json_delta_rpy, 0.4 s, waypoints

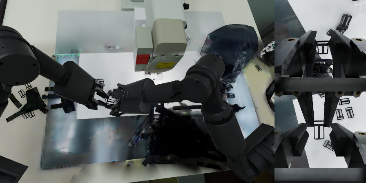R 437 88 93, 15 52 -84, 96 -28 0, 35. L 445 119 77, -12 -40 -91, 96 -29 0, 19. Camera 308 54 640, 28 -11 -95, -8 -99 9

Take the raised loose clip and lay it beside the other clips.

{"right": {"position": {"x": -54.7, "y": -115.8, "z": 90.9}, "rotation": {"roll": 4.0, "pitch": -0.5, "yaw": -21.6}, "grip": 0.47}, "left": {"rotation": {"roll": -0.1, "pitch": 0.0, "yaw": 0.0}, "grip": 0.20}}
